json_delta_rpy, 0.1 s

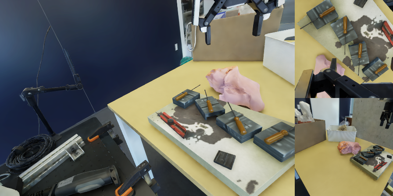R 611 -184 290, 1 0 -100, -72 70 -1, 87. Camera 294 -361 377, 39 78 -49, 81 -55 -22

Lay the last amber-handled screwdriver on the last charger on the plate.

{}
